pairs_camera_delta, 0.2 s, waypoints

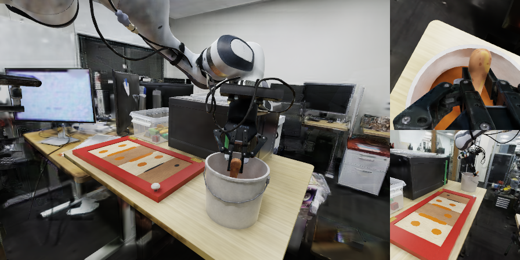R 97 90 457, -19 94 -28, -97 -14 20, 23. Camera 354, 5 -96 -27

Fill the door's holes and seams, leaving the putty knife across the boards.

position x=+4 y=+7 z=+3 rotation rx=+0.0 ry=+0.6 rz=-1.9 grip=-23
